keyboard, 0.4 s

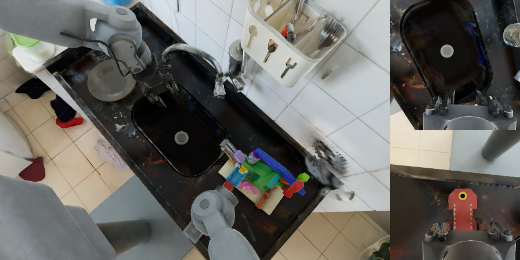R 38 852 0, 1 100 -2, -76 2 65, 38. L -75 666 330, 28 96 -9, 90 -23 36, 41. Camera 1080, 0 94 34, 100 0 0

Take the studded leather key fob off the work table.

R> a6 r3 s7 x38
